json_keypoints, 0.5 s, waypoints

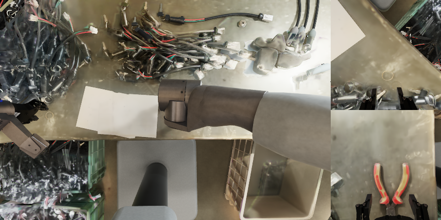R 349 -138 42, -3 -17 -98, -99 14 1, 70. L 340 349 53, 0 0 -100, -68 73 0, 38. Camera 316 -66 699, 4 1 -100, -2 -100 -1
{"right": {"points": [352.8, -117.5, 160.5, 394.0, -144.4, 42.2, 304.6, -132.0, 42.6]}, "left": {"points": [339.3, 348.9, 173.3, 319.9, 370.4, 53.3, 359.7, 328.0, 53.3]}}

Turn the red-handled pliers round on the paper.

{"right": {"points": [348.9, -109.1, 131.1, 390.5, -135.9, 12.9, 301.2, -123.6, 13.0]}, "left": {"points": [331.7, 347.5, 134.5, 312.4, 368.6, 14.6, 351.4, 327.1, 14.5]}}
